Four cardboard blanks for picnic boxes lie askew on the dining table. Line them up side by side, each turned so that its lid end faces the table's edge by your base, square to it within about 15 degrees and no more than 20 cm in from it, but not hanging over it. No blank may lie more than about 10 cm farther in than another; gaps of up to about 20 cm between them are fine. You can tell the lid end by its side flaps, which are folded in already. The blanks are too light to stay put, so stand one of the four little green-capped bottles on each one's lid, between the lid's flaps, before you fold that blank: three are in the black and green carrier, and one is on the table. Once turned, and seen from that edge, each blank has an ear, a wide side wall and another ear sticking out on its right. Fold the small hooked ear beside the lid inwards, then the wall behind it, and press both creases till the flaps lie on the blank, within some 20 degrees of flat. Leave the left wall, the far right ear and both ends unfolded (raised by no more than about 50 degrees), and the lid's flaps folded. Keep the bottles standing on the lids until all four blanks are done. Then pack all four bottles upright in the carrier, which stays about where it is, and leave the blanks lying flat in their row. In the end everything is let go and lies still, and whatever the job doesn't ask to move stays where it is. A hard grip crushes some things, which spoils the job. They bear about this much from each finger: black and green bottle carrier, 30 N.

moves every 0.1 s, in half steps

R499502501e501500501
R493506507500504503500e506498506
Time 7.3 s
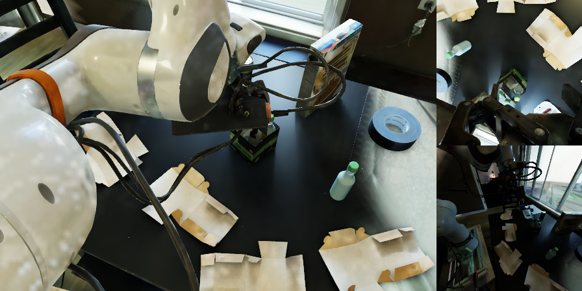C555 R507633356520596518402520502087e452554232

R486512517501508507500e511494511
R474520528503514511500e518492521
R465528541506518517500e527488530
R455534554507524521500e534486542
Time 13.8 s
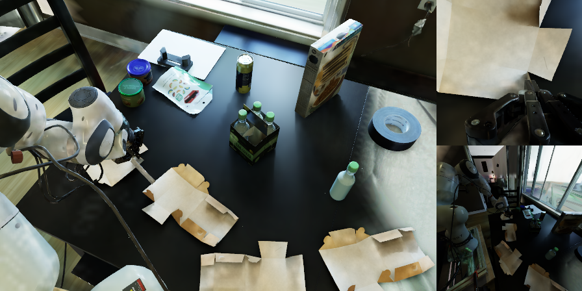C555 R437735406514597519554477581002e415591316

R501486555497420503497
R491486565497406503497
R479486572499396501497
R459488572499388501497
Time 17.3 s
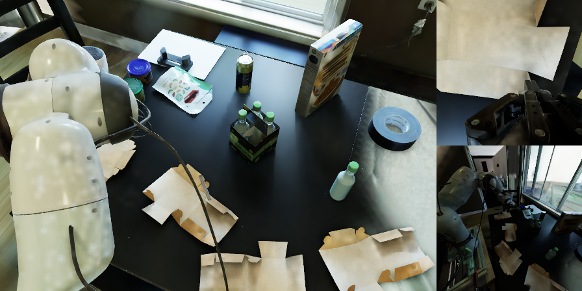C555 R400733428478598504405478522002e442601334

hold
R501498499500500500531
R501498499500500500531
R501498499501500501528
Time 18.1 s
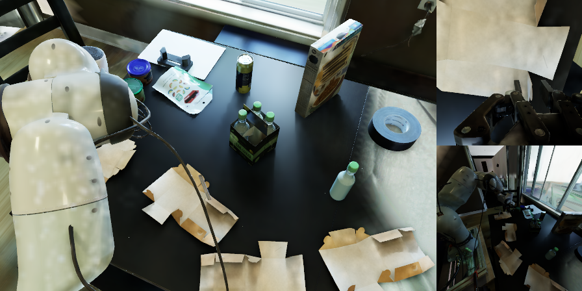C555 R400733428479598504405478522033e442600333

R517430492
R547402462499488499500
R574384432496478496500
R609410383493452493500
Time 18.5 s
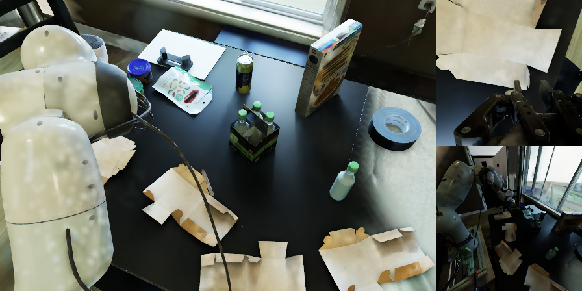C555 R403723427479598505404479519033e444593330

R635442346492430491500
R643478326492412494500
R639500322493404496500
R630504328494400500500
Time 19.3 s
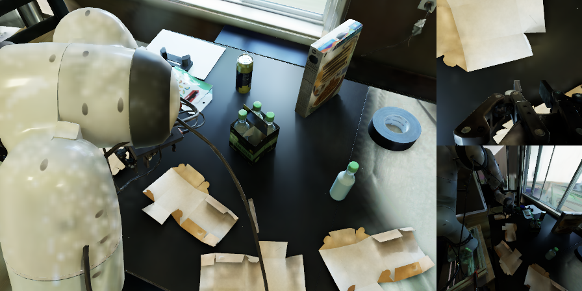C555 R446720382489598483426481436033e463569313

R588482387497408511500
R544482436500430511500
R507482479504450510500
R487484504504468507500
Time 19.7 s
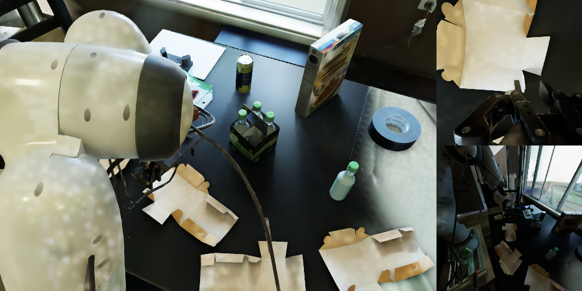C555 R454719371491597479450478416033e467565308

R486488511503480506500
R493492510501486504500
R499492510501490504500
R500492508501492504500
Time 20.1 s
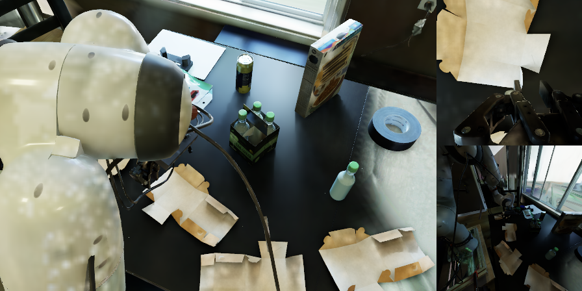C555 R452718371491597480454478414033e466565308

R500492508501492504500
R500494508500494503500
R500494508
R500496506
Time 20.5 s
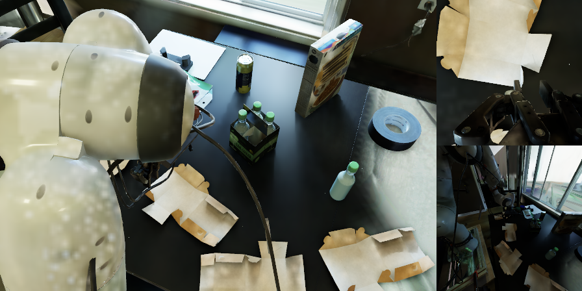C555 R452717372490597480457477413033e467565307

R500498506
hold
hold
hold
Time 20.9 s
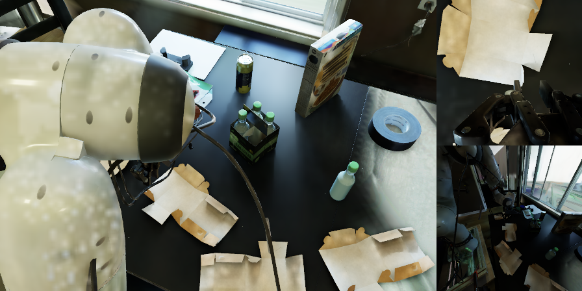C555 R453717372490597479457477413033e467566308

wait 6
R494532494
R490560490
R486590486
R482612487
R483598489504504499494
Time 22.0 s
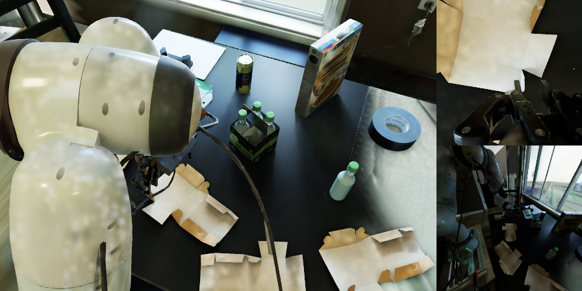C555 R451727370490597478459475412032e469570313

R484576493504504499494
R492544503504504496495
R499520510504504496500
R501508516506504494473
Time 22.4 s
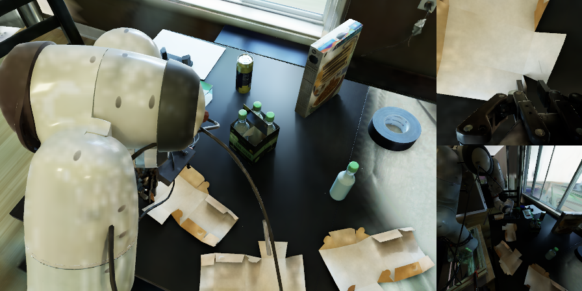C555 R450734368489597477459474412026e469574317

R501504516506506494473
R500504511504506496475
R500504508504504496486
R500506508504504496500
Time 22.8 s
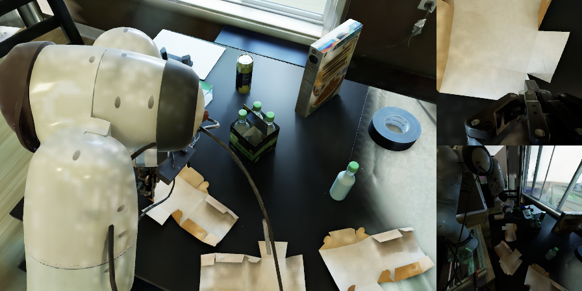C555 R450734369489597478458476412002e469574318

R500506506504504496500
R494500525503522497500
R489492545501538499500
R489492571501560501498
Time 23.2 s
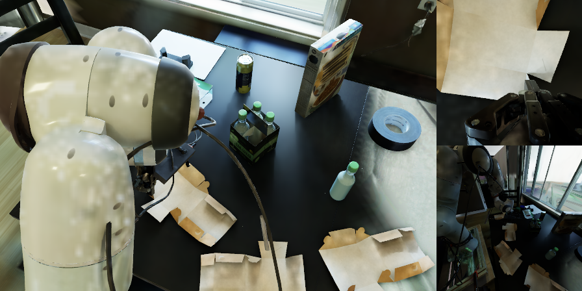C555 R450733373490598481448479417002e467575318

R487496589500576503498
R494500599499590504498
R498506603499598504498
R507508598497602506498
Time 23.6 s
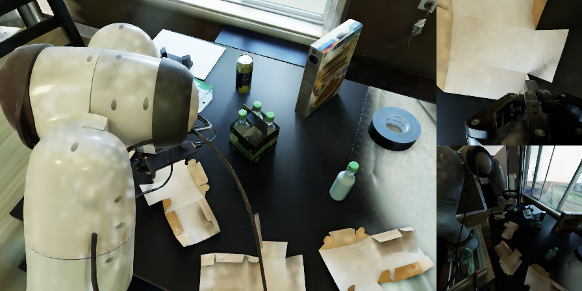C555 R450732387483598489417480448002e467577321

R514510593497604506498
R521510581499600504498
R527508569500598506498
R525508554500588506498
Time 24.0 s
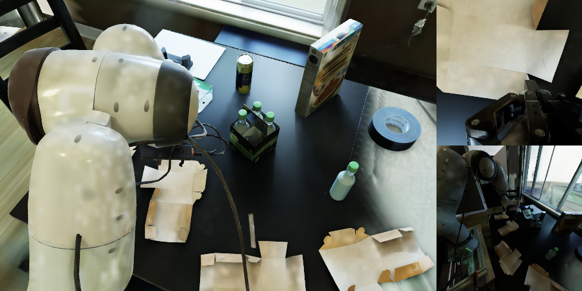C555 R454732399480598499402479494002e467581323

R524506541500578506498
R514504525499552504498
R504504513499530504498
R499502507500516503498
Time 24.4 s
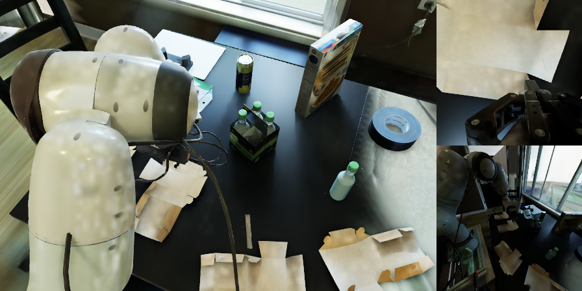C555 R457733402480598504404479518002e466582324

R496502504500510503498
R496502504500506503498
R496502501499504504497
R497502503
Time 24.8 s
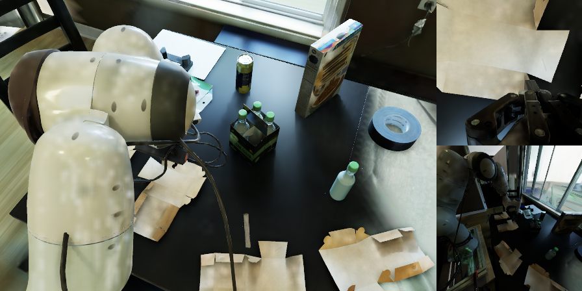C555 R456733403479598504405479521002e466582324

hold
hold
hold
hold
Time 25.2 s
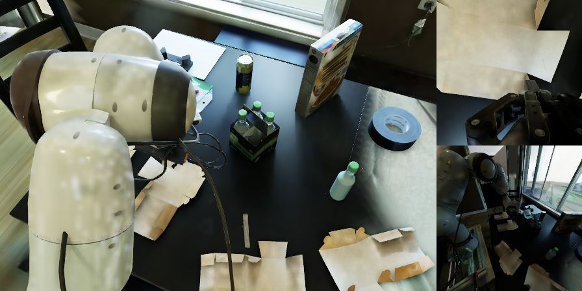C555 R456733403479598505405478523002e466582325

hold
R499498496
hold
hold
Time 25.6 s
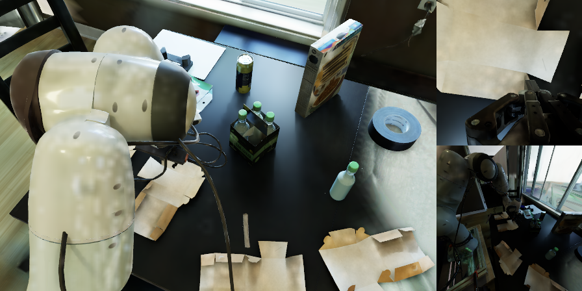C555 R456733403478598504405478522002e466582325

hold
hold
hold
R501498499500502500531
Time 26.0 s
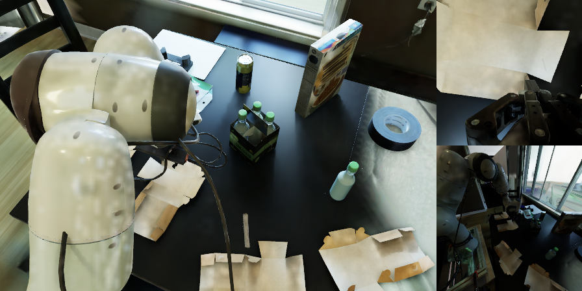C555 R456733403478598504405478521002e466582325

R501500499500502500531
R501498499500502500528
R500498500501500499518
R500498500501500499509
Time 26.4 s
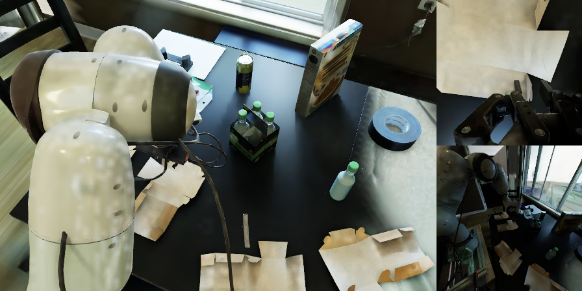C555 R456733403478597504405478522033e466582325

hold
R508468497
R517436494
R544408470501506499500
R569388442500510497500
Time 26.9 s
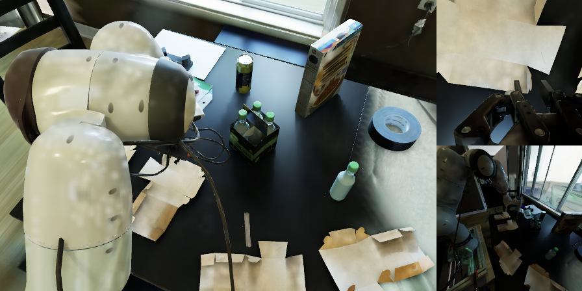C555 R460727404479598505405478522033e466578321

R602404398500522497500
R626428366497532497500
R635458346497540497500
R636478345499542496500
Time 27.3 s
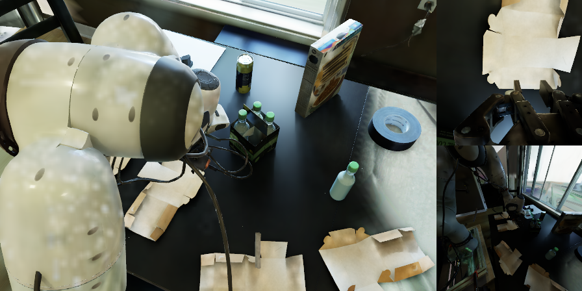C555 R478718389481598507410479538033e470568310

R632490355500544494500
R628494362503546494500
R625494367503546494500
R626492372503546494500
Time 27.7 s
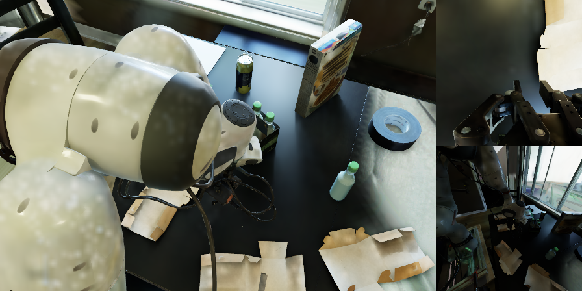C555 R499719369484598511422481559033e475563302

R628488373503546494500
R628488376504546496500
R628486379504546496500
R629488377504546496500
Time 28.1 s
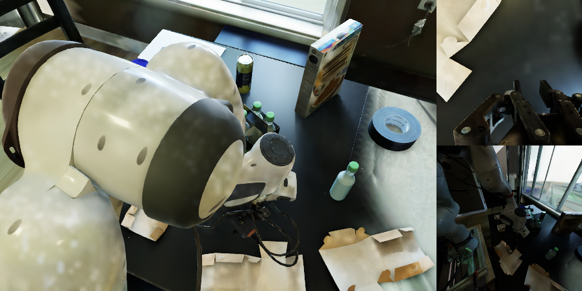C555 R518719351488598515439481577033e481561296

R629488377503546497500
R629490377503546497500
R628490379504546499500
R625492381506546500500
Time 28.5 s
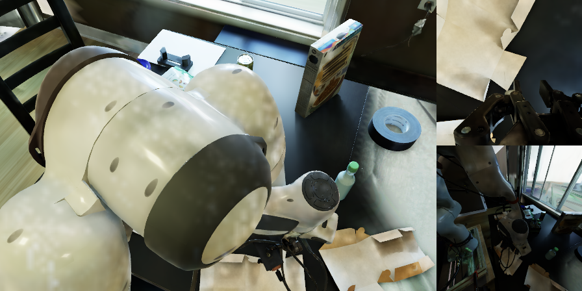C555 R539718332493598518460480589033e486561290

R608492401506544503500
R594494421506540503500
R551496463504528504500
R516500496501518504500
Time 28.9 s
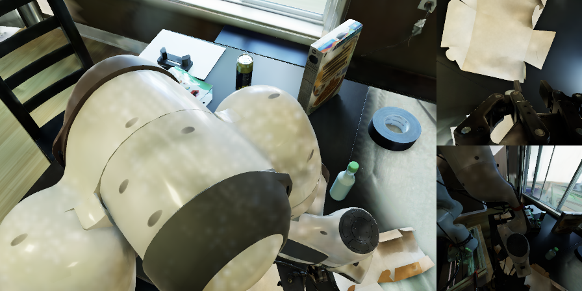C555 R551717320496597522477478595033e490561286

R497504511500510503500
R493506513499508501500
R496506510499506501500
R499506504499506501500
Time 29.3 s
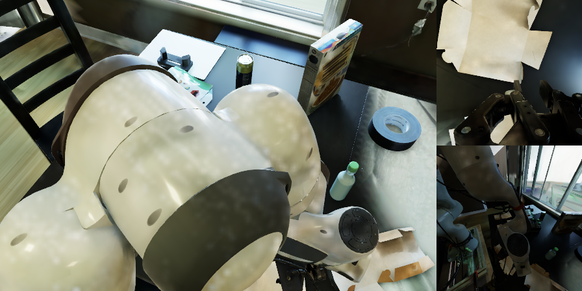C555 R551716321495597523479477595033e490561286

R500506503497506500500
R501506501497506500500
R501506501
R503506500
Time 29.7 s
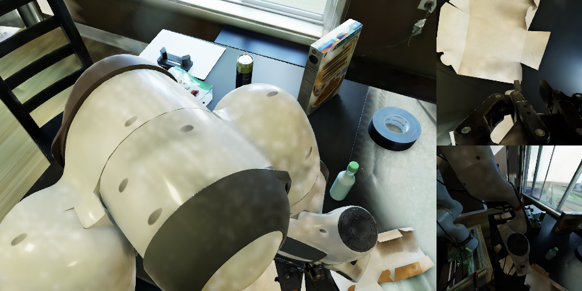C555 R550717322495597523481477595033e490561287

R504504499
R504504499
R506502497
R504500499
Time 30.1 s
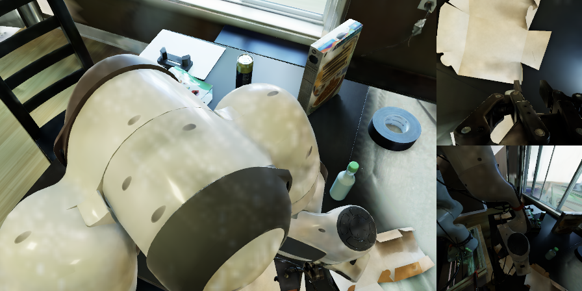C555 R550717322495597522482478596033e490561287

hold
hold
hold
hold
hold
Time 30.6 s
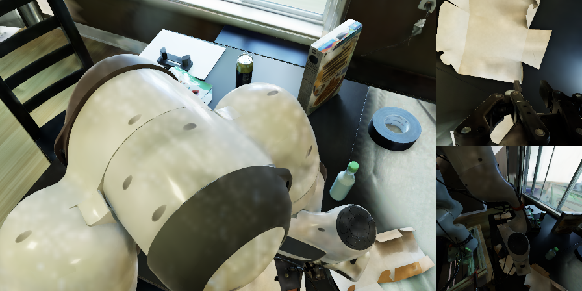C555 R551717322496598522481478596033e491561287

R497528503
R496556510
R496588516
R497610520
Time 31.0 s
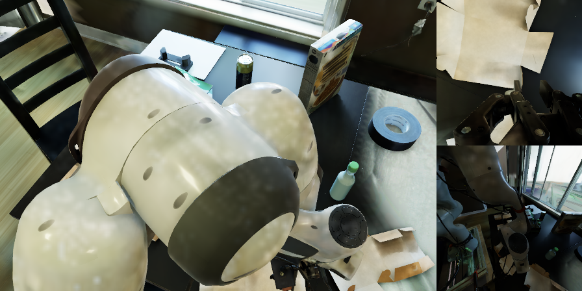C555 R549721323496598521482479596033e493563290

R503598514501498501494
R507576510503498500494
R513544504504498499495
R516518501504498499500
